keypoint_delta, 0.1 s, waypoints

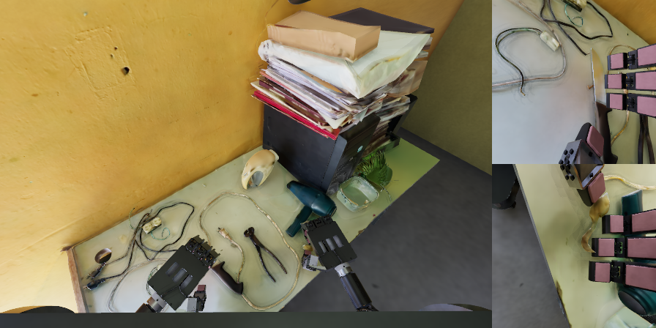R 236 879 365, -81 48 34, 47 18 86, 20, tips -23 92 161, -19 121 149, -33 134 119, -37 150 92. L -147 825 238, 83 56 1, 13 -17 -98, 59, tips -24 -98 158, -22 -157 170, -28 -179 146, -26 -199 119. Base. Camera 901, 0 75 67, 100 0 0

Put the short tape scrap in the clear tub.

R502470493503502505499500497t500500500i500500500m500500500r501500500 L501498500497504504499501496t501499499i500500500m500500500r501499500
